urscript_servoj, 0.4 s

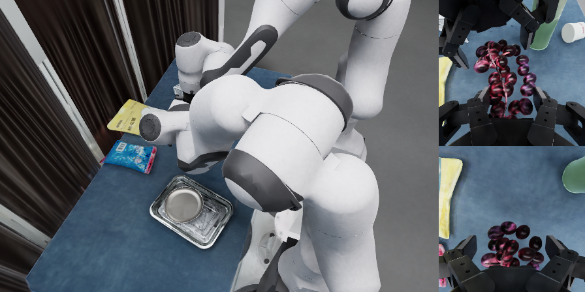R joints 13 7 3 -134 -1 142 43, 493 -111 137, 0 0 -100, -95 -31 0, 85. L joints 26 18 -50 -134 -48 149 70, 473 -41 139, -4 -62 -78, -100 7 0, 53. Camera 170 524 965, 20 -53 -82, -94 -35 0
servoj([0.2262, 0.1289, 0.0469, -2.3452, -0.0138, 2.4715, 0.7585]) # right
rq_move(0) # right
servoj([0.4598, 0.3177, -0.8656, -2.3327, -0.8417, 2.5926, 1.2130]) # left
rq_move(96) # left

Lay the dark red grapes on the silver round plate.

servoj([0.2062, 0.0685, 0.0227, -2.3212, -0.0072, 2.3857, 0.7124]) # right
servoj([0.5257, 0.3116, -0.8079, -2.3294, -0.7620, 2.4754, 1.3072]) # left
rq_move(217) # left
